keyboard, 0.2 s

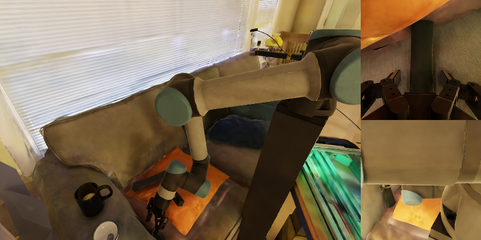R -126 814 413, -40 82 -41, 50 -18 -84, 66. Camera 907, 0 55 84, 100 0 0

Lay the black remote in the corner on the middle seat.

> a2 f3 s1
